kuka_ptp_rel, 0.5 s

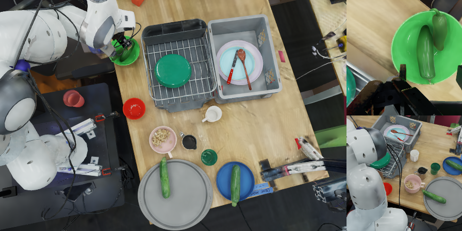R joints 24 11 29 -136 -4 147 15, 301 418 195, -4 7 -100, -63 77 8, 63. Camera 442 -86 1114, 3 15 -99, 98 -18 0

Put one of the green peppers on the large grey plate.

PTP_REL {A1 4.08, A2 6.31, A3 -3.69, A4 2.85, A5 -4.28, A6 2.75, A7 2.65}
GRIP(64.2)
